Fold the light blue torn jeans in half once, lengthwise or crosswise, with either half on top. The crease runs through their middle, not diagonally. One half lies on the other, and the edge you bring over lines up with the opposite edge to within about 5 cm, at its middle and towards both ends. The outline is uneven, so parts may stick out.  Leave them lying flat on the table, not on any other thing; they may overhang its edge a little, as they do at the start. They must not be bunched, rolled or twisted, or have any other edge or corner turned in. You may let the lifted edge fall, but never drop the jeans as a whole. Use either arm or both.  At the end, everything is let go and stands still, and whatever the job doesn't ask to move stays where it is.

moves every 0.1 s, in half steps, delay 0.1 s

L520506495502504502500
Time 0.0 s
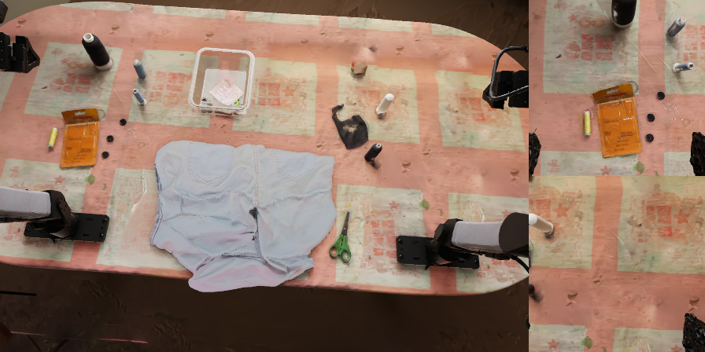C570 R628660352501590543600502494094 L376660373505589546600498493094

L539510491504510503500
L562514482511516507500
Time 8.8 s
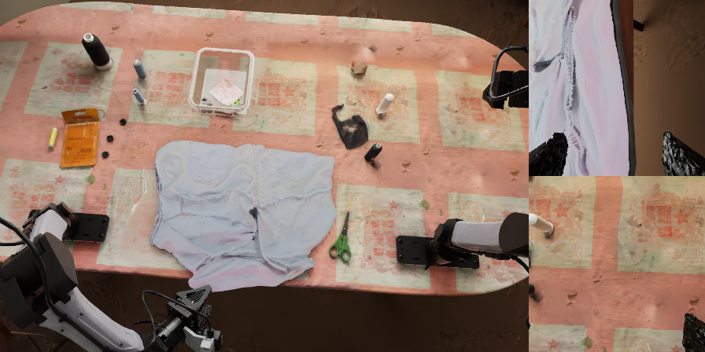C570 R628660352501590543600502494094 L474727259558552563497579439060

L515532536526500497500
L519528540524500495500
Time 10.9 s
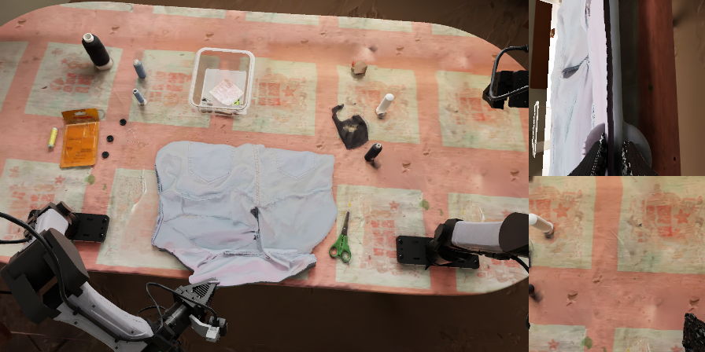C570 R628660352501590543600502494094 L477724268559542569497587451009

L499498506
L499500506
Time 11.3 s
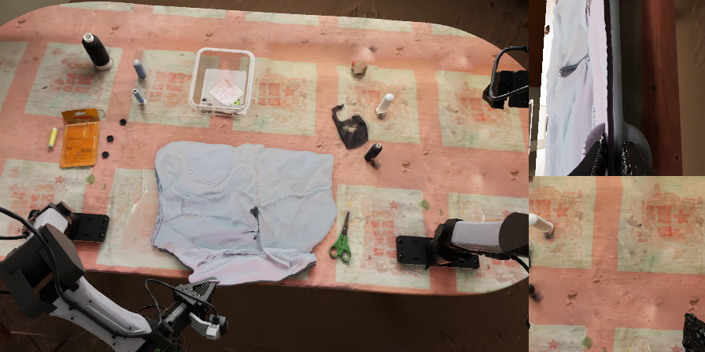C570 R628660352501590543600502494094 L477724268559543568497586449009

L501498504
L501498504
L503496504
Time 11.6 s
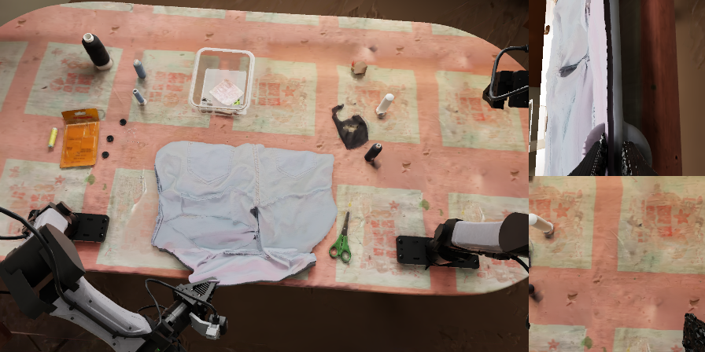C570 R628660352501590543600502494094 L477725268559543568497586449009

L503496504
L502496502
L502496502
L502496502
L503474504490500499491
L501452506480500501491
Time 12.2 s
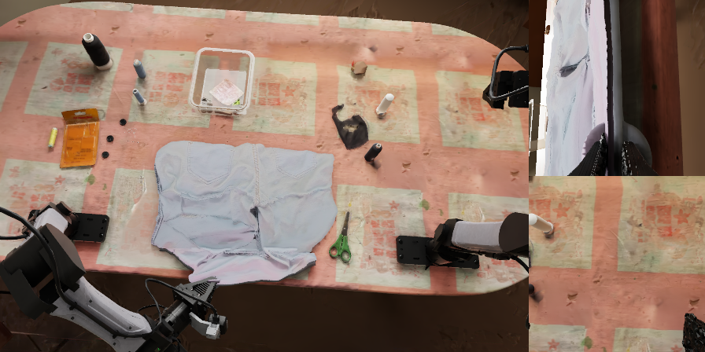C570 R628660352501590543600502494094 L477724269559543569497586449009

L502422514464500501491
L504406516452500500491
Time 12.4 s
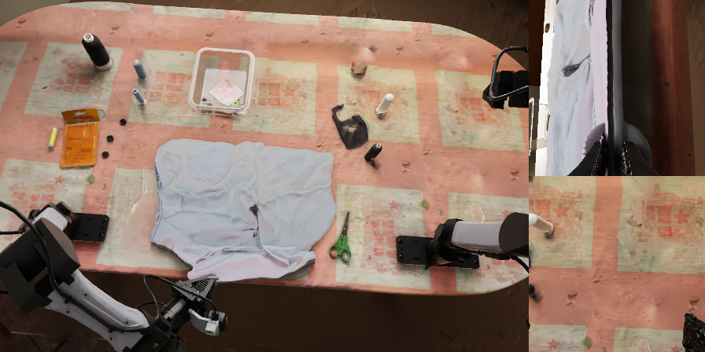C570 R628660352501590543600502494094 L476719271558547566497583444009

L505406522445502499491
L505416526444504501491
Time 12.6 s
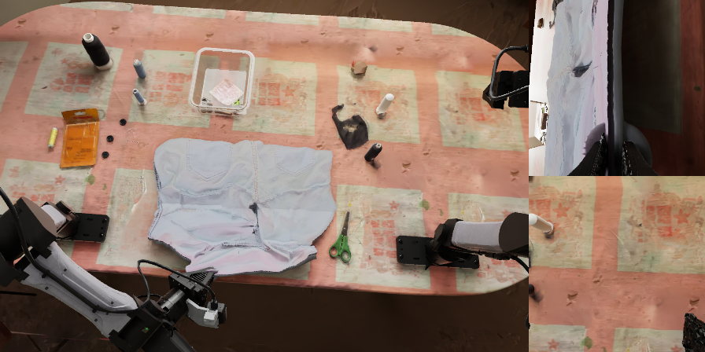C570 R628660352501590543600502494094 L477709275558554561500575434009

L506432529442506504491
L506440531442510506491
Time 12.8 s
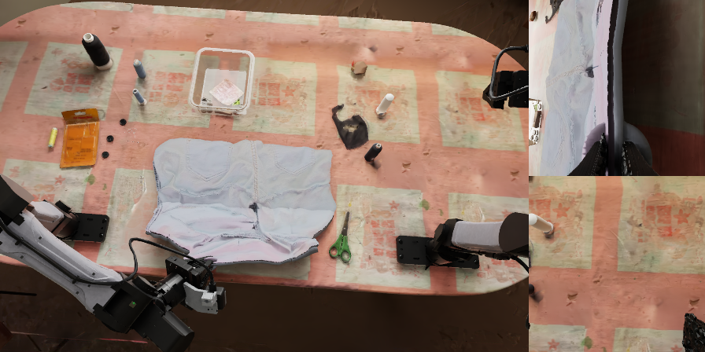C570 R628660352501590543600502494094 L477702280557561555502566425009

L504450534440512506491
L505456536440514506491
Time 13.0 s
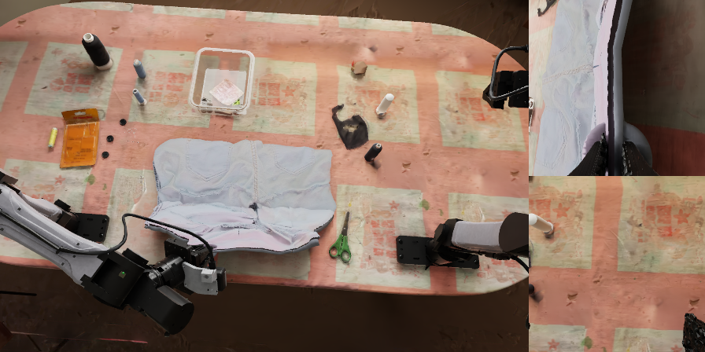C570 R628660352501590543600502494094 L477696287557568547503555417009

L504466534440516506491
L506472531440518506491
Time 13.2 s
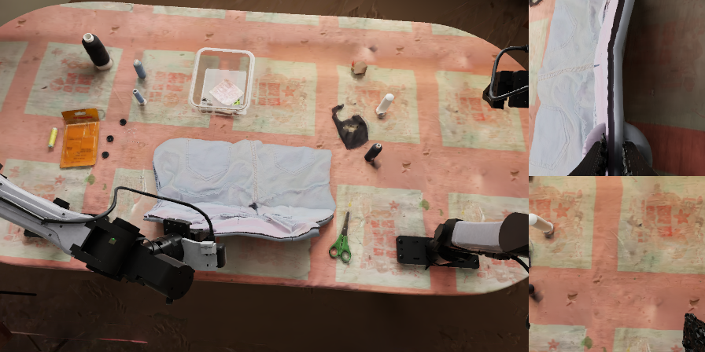C570 R628660352501590543600502494094 L477692294556574538505543410009

L507484507454520504491
L507488509454522504491
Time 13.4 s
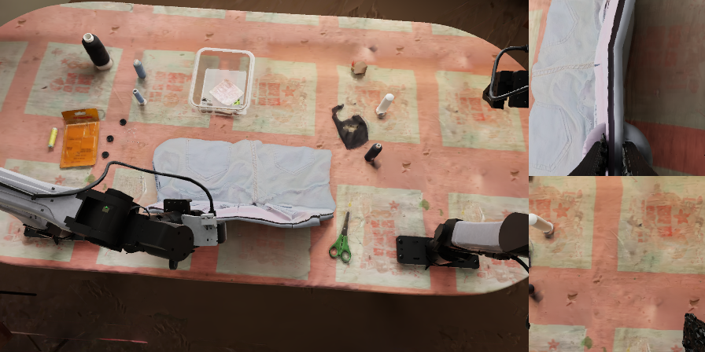C570 R628660352501590543600502494094 L477690300556578530506532406009

L510488515450522503491
L511488511456518502491
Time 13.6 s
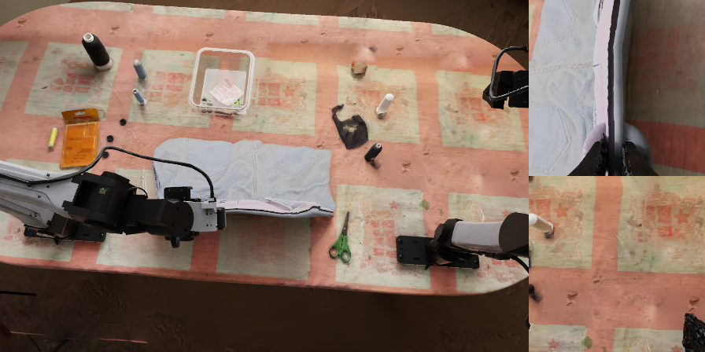C570 R628660352501590543600502494094 L477689304556580523505524403009

L512490515452518500491
L515490510447522499491
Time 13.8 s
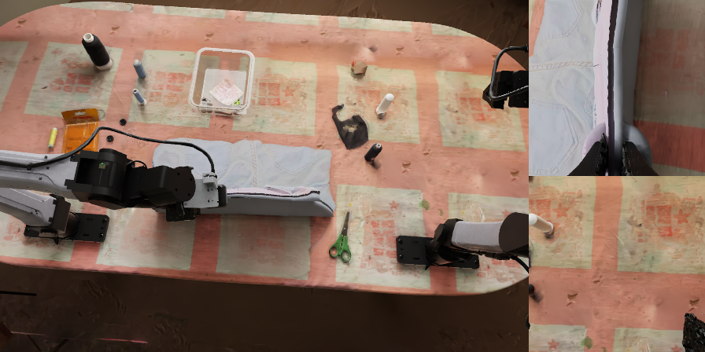C570 R628660352501590543600502494094 L476689310555582518506518402009

L518488496451522496491
L519494504449522497491
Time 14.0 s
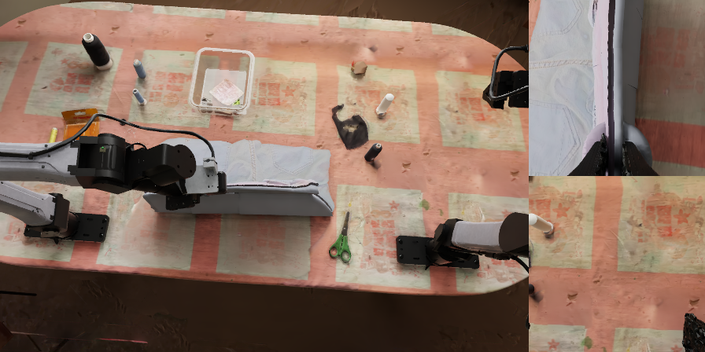C570 R628660352501590543600502494094 L475689316553584510508507401009

L528496510445522493491
L533504522436522492491
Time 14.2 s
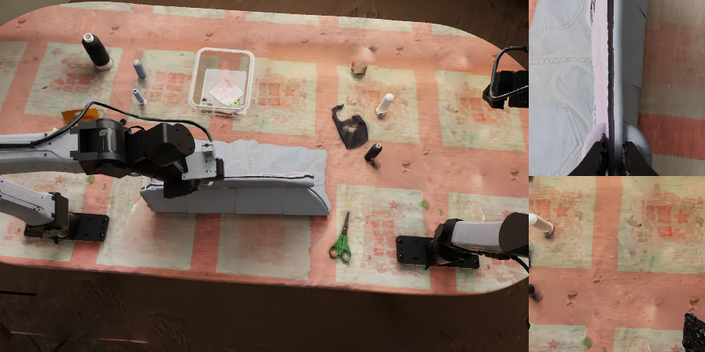C570 R628660352501590543600502494094 L474690320553585502507498400009

L532512530432522491491
L533514520432524489491
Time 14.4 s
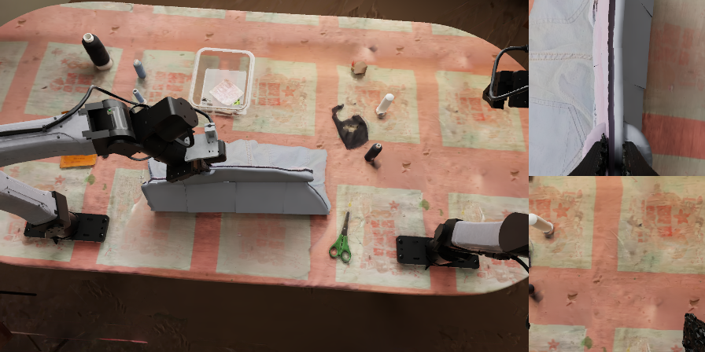C570 R628660352501590543600502494094 L475693328552585492509485402009

L532516516429522485491
L534516510429522483491
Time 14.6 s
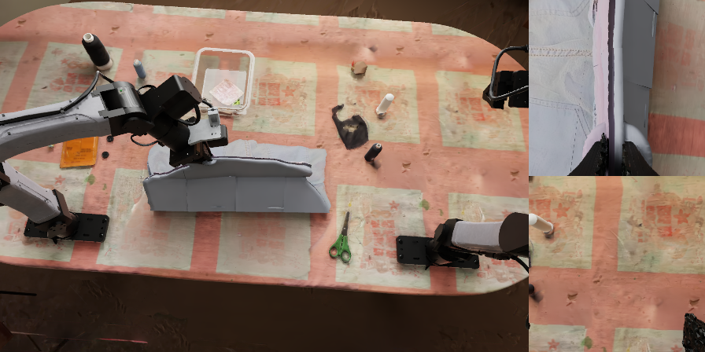C570 R628660352501590543600502494094 L475697334552584481510472404009

L537516505427520481491
L537514503427518479491
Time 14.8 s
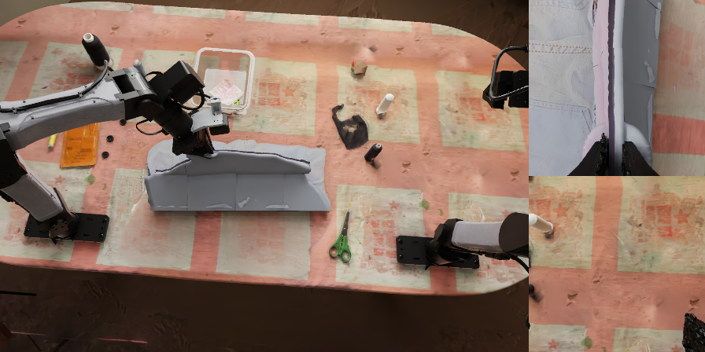C570 R628660352501590543600502494094 L475701339551580470510460409009

L537512505427516479491
L535516505427514479491
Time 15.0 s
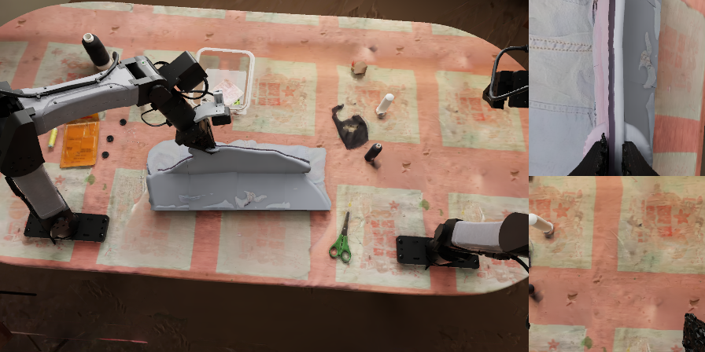C570 R628660352501590543600502494094 L475703342553574458509446416009

L536524509429512481491
L533526504435510482491
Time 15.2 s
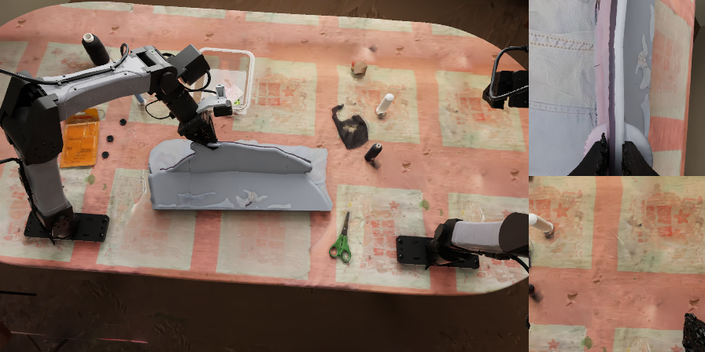C570 R628660352501590543600502494094 L476706346554566447507434425009

L528524498439510484491
L527520492452508484491
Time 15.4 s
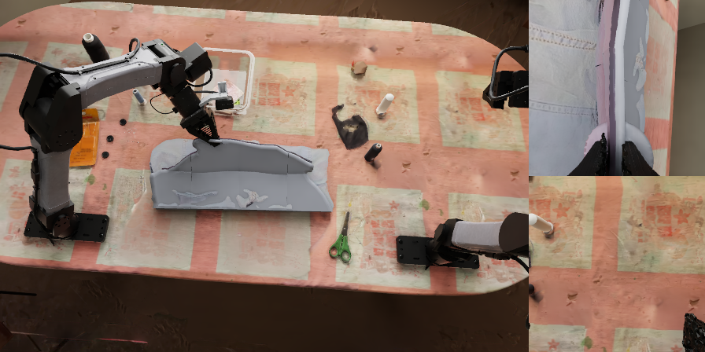C570 R628660352501590543600502494094 L476708348554558439507425435009

L527520490460506485491
L526514484472506486514
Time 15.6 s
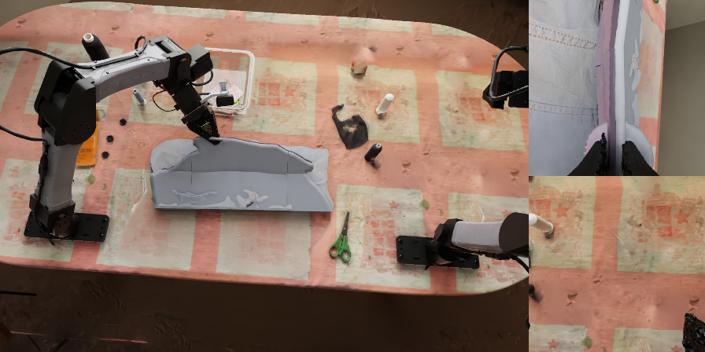C570 R628660352501590543600502494094 L476709349555552434506419442009

L526510484480506488507
L526506482482504488505
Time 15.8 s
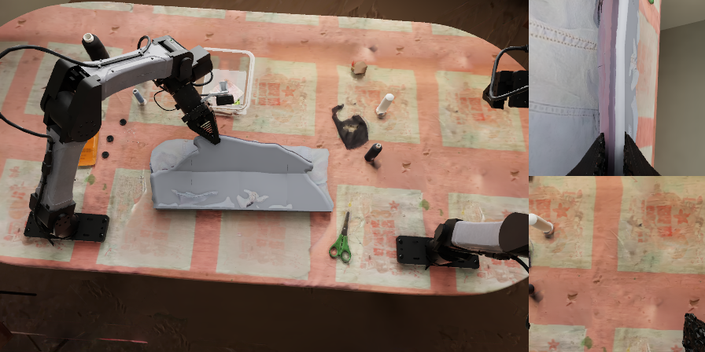C570 R628660352501590543600502494094 L476711349554550433505418443019

L526496482485502490500
L528492482485502490500
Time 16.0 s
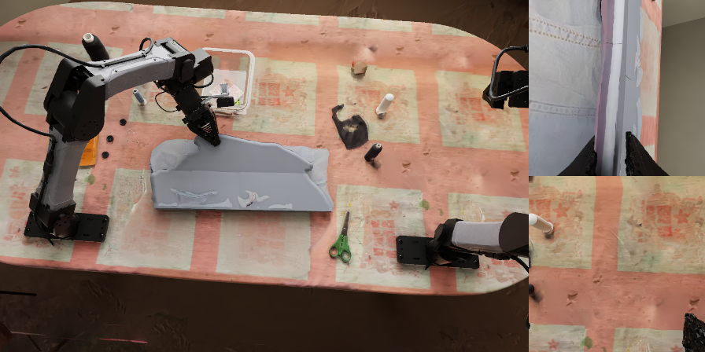C570 R628660352501590543600502494094 L476711349554550432504418443016

L528492482485502490500
L526490482485500490500
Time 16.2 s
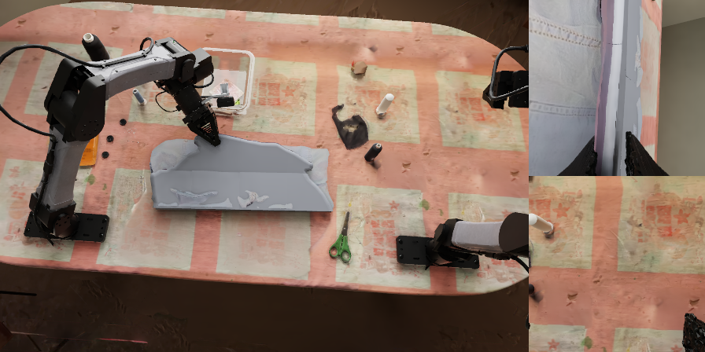C570 R628660352501590543600502494094 L476712350553550432504418443016

L522488481485500490516
L516484486489498489516
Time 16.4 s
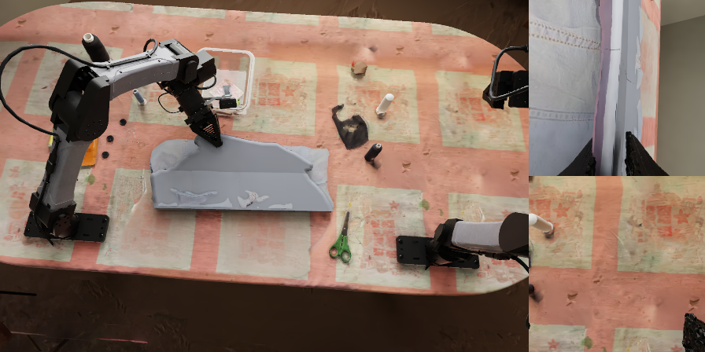C570 R628660352501590543600502494094 L478712348553548430503416445023

L511486494491498491508
L508490499493498495500
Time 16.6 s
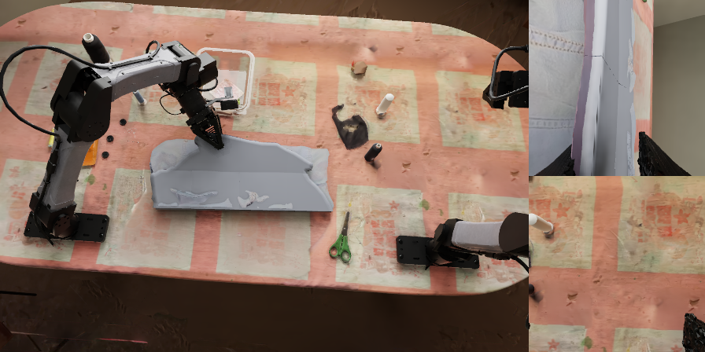C570 R628660352501590543600502494094 L479711347555545429501415447031

L504494501
hold
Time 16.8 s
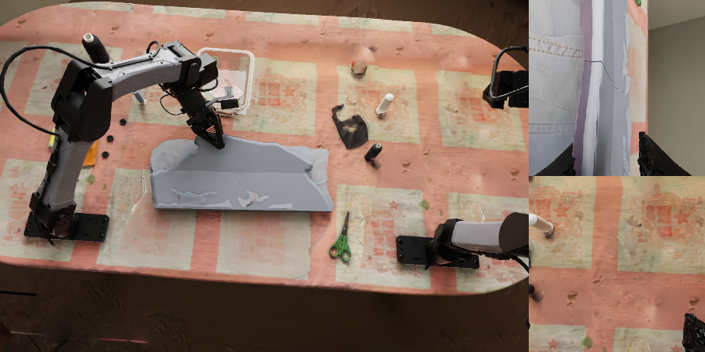C570 R628660352501590543600502494094 L479711347555543429501414449031

L492492515510500499509
L484486530518500500509
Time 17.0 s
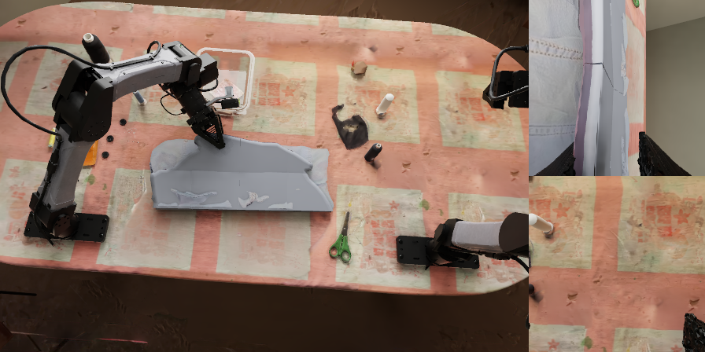C570 R628660352501590543600502494094 L479710347555542428500414449035

L471470542534500500512
L460454550548500500507
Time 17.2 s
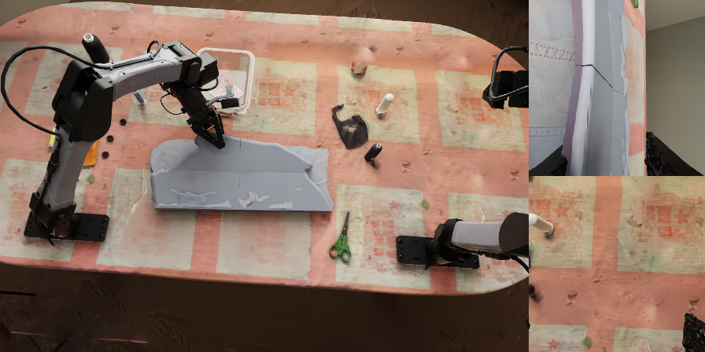C570 R628660352501590543600502494094 L479710348555544429499415447043

L449432541561498500510
L445406529570498499507
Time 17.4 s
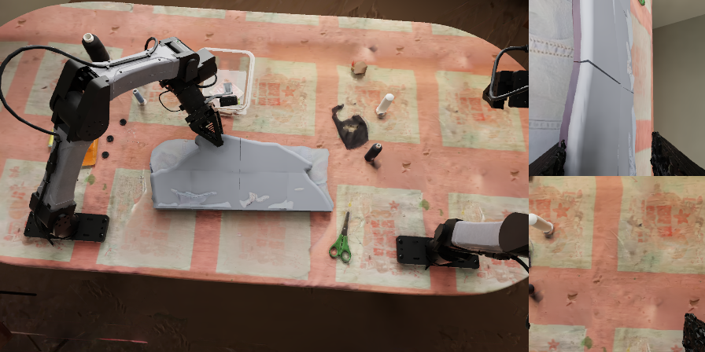C570 R628660352501590543600502494094 L477707350555550433500420440050

L446394505574500498510
L450396490573498501507
